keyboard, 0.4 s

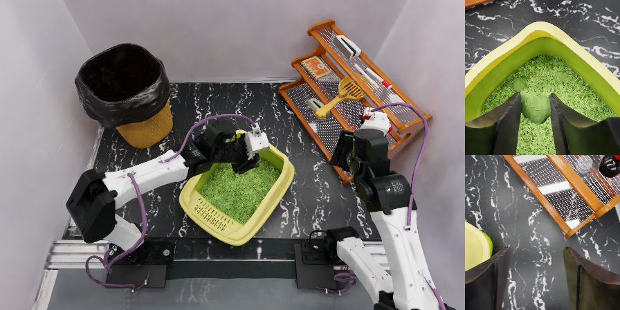R 316 683 404, 19 53 83, 97 0 -23, 55. L 65 760 426, 84 48 24, 21 11 -97, 30. Camera 956, -1 86 50, 100 1 0

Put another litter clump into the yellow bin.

L> a69 r79 w42 i2 q8 l7 x7
